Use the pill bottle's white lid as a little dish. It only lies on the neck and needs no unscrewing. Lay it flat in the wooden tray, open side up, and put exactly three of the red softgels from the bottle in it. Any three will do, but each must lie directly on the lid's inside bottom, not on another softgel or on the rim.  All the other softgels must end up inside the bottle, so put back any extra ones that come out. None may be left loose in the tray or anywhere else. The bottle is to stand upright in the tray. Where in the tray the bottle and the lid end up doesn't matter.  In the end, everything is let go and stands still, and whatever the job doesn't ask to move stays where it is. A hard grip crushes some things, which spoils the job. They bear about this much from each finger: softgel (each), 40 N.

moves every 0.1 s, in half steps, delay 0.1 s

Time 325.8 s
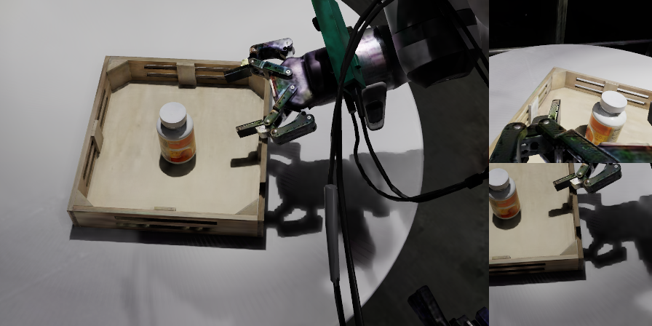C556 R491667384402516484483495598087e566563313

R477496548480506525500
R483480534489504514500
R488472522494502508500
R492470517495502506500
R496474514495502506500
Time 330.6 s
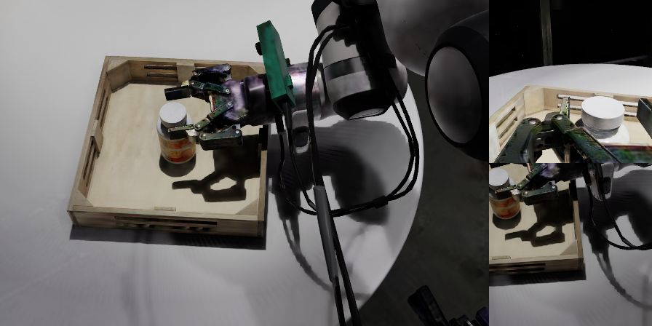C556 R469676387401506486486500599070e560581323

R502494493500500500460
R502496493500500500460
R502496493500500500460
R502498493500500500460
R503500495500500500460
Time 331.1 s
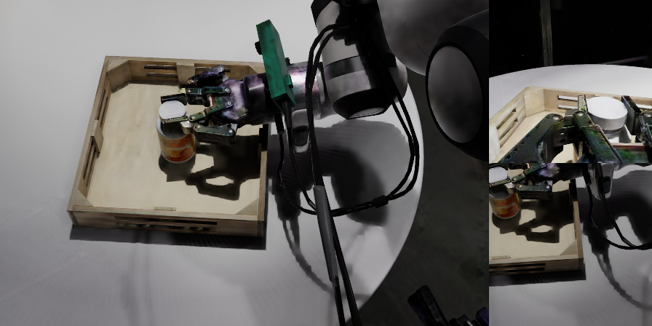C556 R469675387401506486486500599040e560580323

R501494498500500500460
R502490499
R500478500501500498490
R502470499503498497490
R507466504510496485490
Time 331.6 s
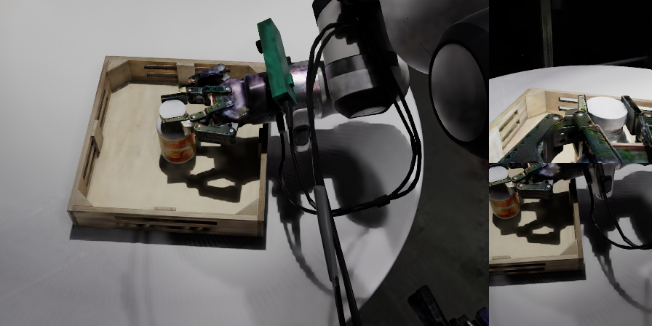C556 R470673387401507485485499599040e560577321

R512468507517492474490
R520478513527484457490
R523484516534478444490
R527492521540470436490
R527496528542466431490
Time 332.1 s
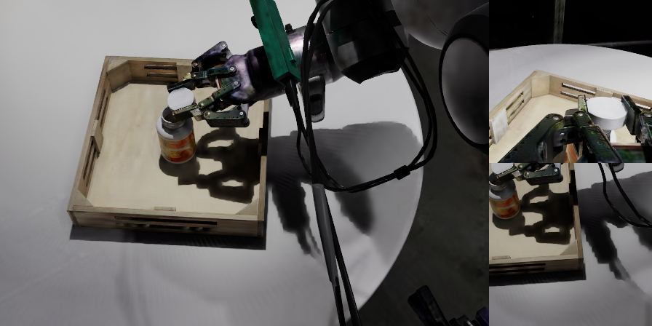C556 R476669387411538476468485594040e557568314

R528502533543458433490
R528508540541452434490
R529514544538444439490
R532518551535440440490
R534520553530432445490
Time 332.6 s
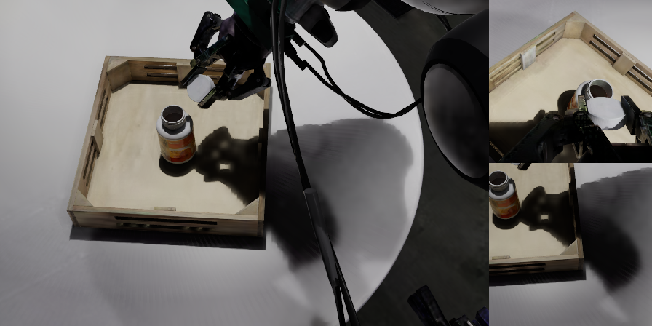C556 R484666390446577466431482570040e550566309

R537526554524426447490
R533536555520416455490
R528542554520408461490
R516550549518396476490
R508552543517390487490
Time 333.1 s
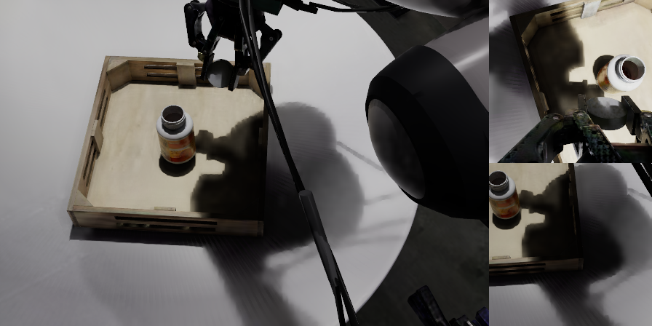C556 R491666394485591461404495526040e545573312

R500556535518384505490
R496556530519382522490
R492558523522384541490
R493558519526388555490
R496560507534396567490
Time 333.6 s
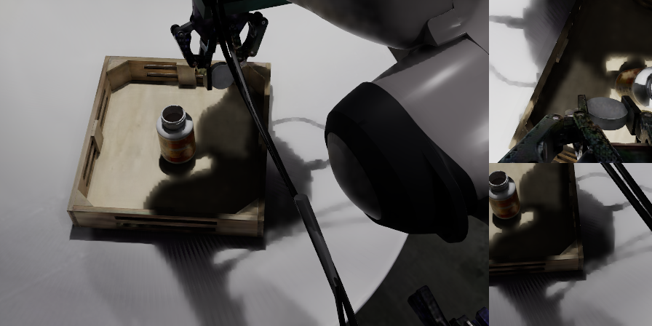C556 R490675400498596471414483452040e542579314

R502554491538404572490
R502544479544414579490
R500536471544424579490
R502522470534448559490
R500520477539454555490
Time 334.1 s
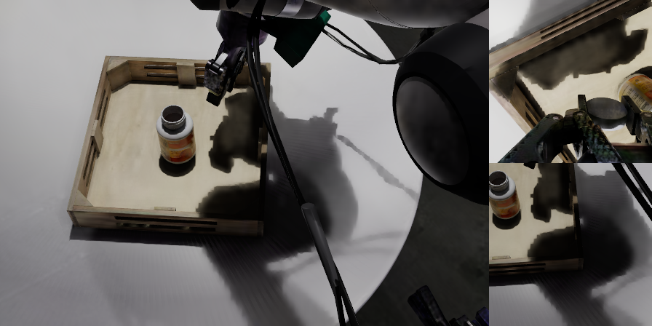C556 R491685401466593488465476410040e552568312

R490518486541458555490
R485516492537466548490
R489522497533472542490
R487524504533476540490
R478530509527484534490
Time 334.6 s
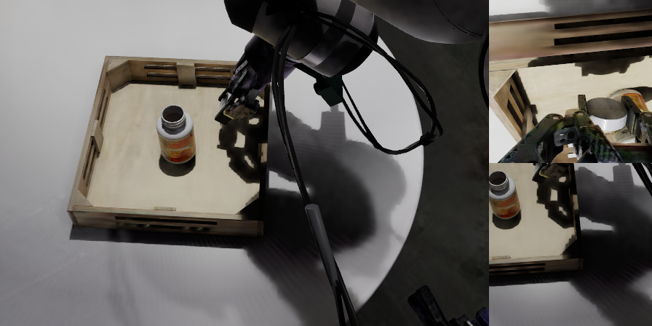C556 R491689397443582498496494400040e563565314

R473540514518492526490
R468544518509498516490
R464542521504502513490
R464532525503504512490
R467520530503506512490
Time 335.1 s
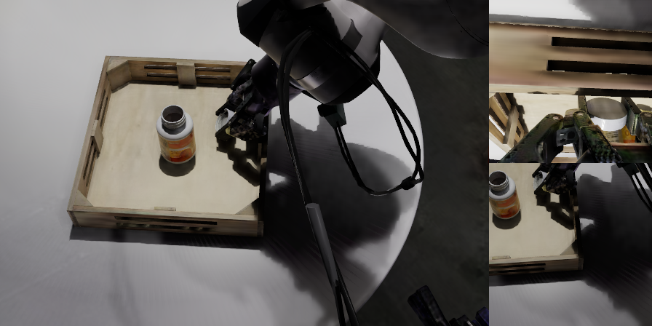C556 R489696395439579499501499400040e566568316

R471510536501506512490
R473504537501506512490
R475502536501506512490
R475502534501506512490
R477504534501506512490
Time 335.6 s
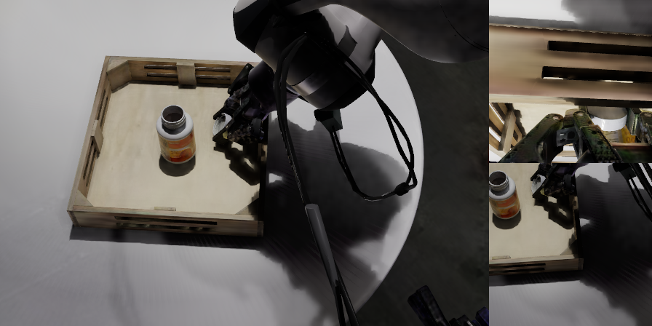C556 R488696395439579499500499400040e566569318

R480504531501506510490
R487504527500504508490
R493502519
R498500509
R498496501
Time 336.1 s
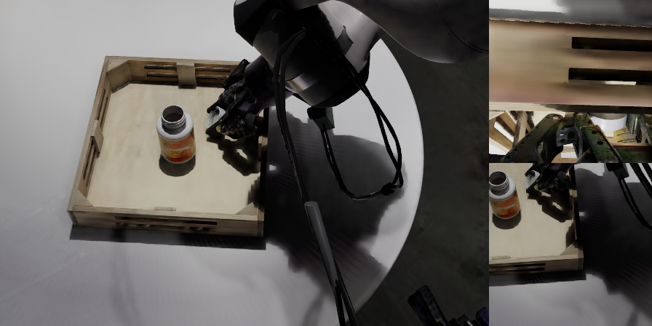C556 R486698400435576501498500400040e567573320

R500496494
R500496492
R502496493
R502496493
R505496494
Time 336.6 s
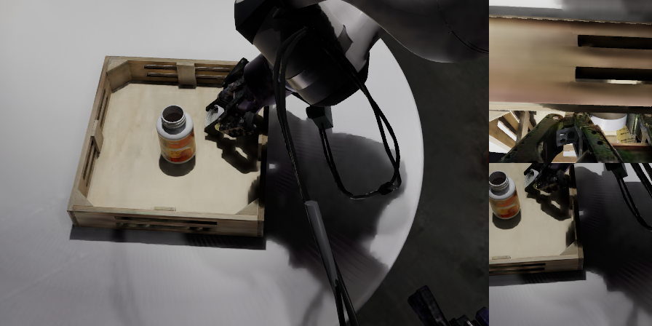C556 R485697400434576501498500400040e567573320

R505496494
R505496494
R504496493
R505498494499500498514
R505498494499500498514
R505498494499500498514
R504498493499500498509
R505500494
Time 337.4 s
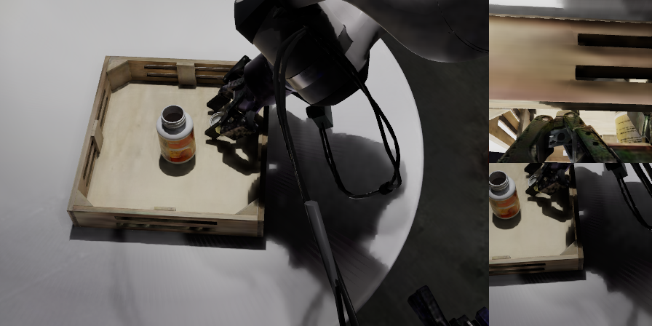C556 R485697400435576501498500400054e567573320

R503500495
R506492498
R508482500
R515460500499504498500
R518440499498508499500
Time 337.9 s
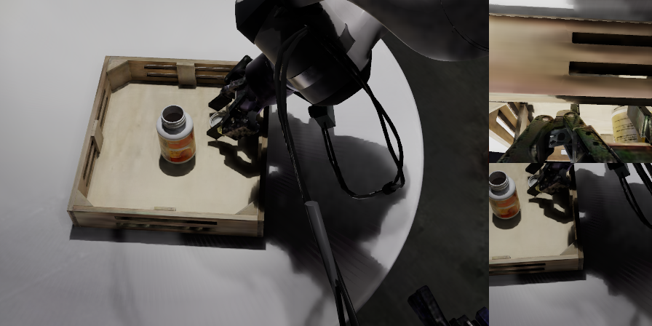C556 R486695400435576502498501400054e567570318

R522426498490524503534
R525418493485540504534
R524428491476562511533
R526442488470578513520
R521454486462590521507
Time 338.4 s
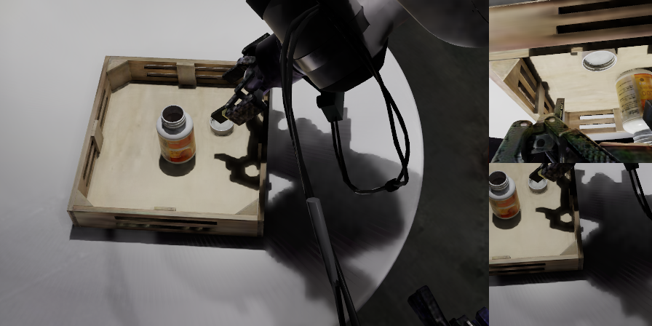C556 R490682401434574514471492405088e569561312

R516460485456594527500
R513464488446594537500
R511466495440594543500
R509470502429590548500
R506474505421588552500
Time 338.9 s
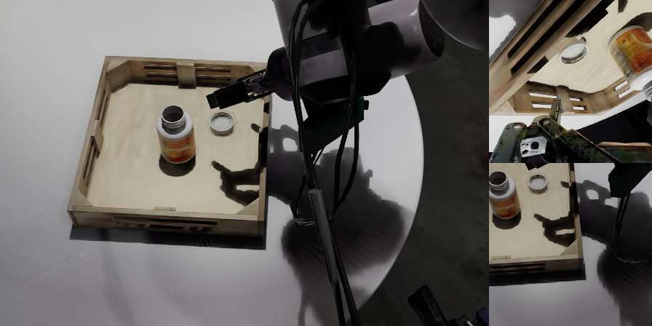C556 R493676397433567531429454446087e571555306

R497480503409582554500
R487484500406576555500
R485486500427554544500
R480490495426544538500
R482492495442530529500
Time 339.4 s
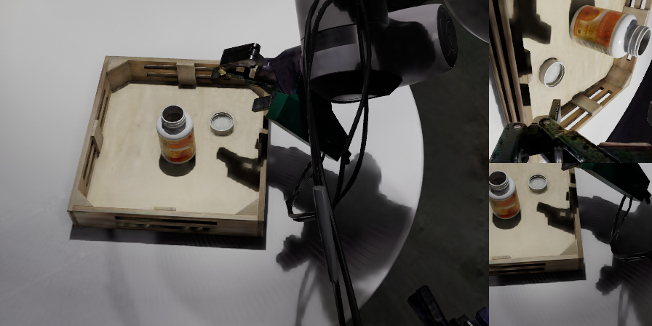C556 R493675397428563529439423515087e573555306

R476494490425536534500
R474498489416536533500
R478502490424528526500
R474504489412530528500
R470506490403532526500
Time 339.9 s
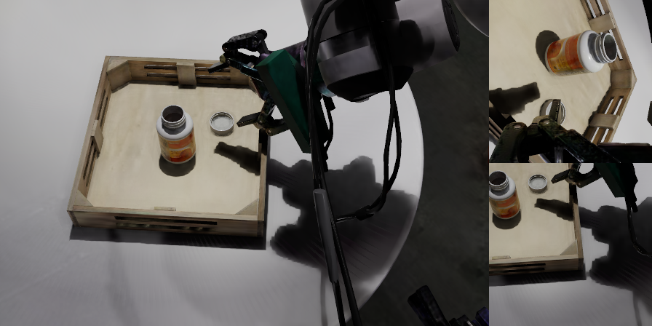C556 R490674393422560516458431559087e574555306

R470506498418524520500
R467510501409526518500
R461516503406524515500
R459520504402522514500
R464524511419516509500
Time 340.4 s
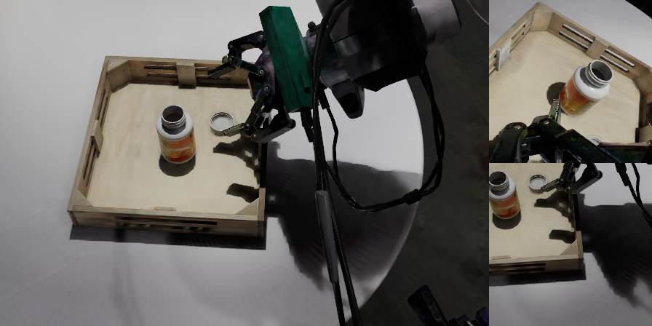C556 R487672387416554497480474594087e575557308

R471526515437512506500
R478526519461506503500
R483524520477502500500
R487520518489498499500
R489516518493496498500
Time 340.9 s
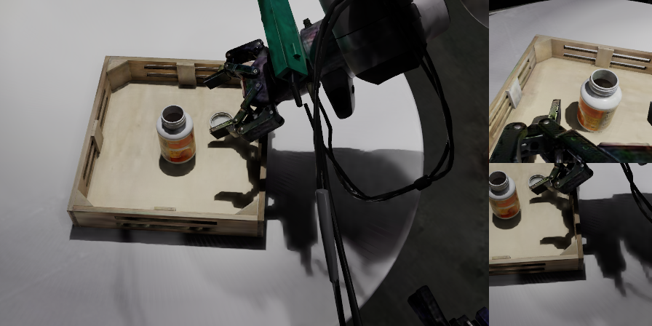C556 R484674386414549489486498599087e575561313

R489516518495496497500
R491516519496496499500
R491514519
R493510519
R496504516
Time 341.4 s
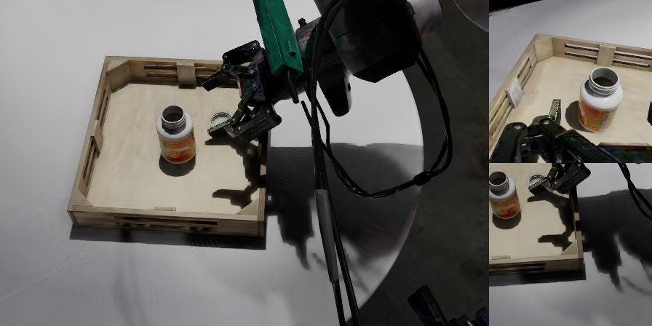C556 R483676388414549486484500599087e574564315

R498498509
R499494502
R501492498
R501494496
R503494495
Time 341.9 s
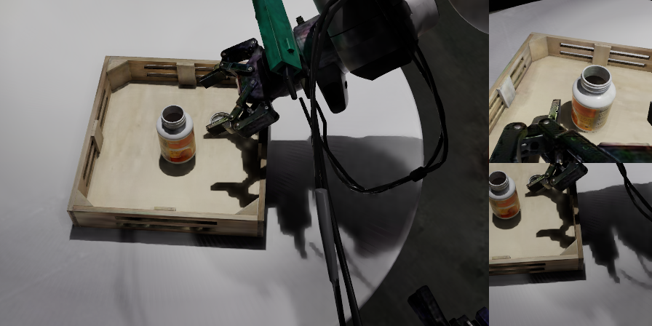C556 R483676389414549487484500599087e574565316

R503494495
R503494495
R503494495
R503494495
R503496495
R502498493
R502500493
R502502491
R502502493
